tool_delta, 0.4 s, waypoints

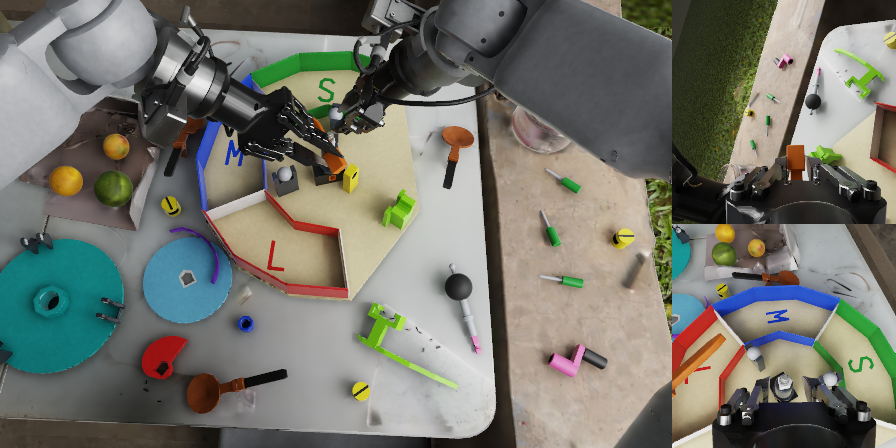R 4 705 441, -49 86 14, 28 0 96, 36. L -6 635 340, 74 67 -11, -67 69 -28, 20. Camera 896, 0 93 37, 100 0 0

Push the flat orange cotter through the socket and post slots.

R498496489501506507499 L499501501500500500480
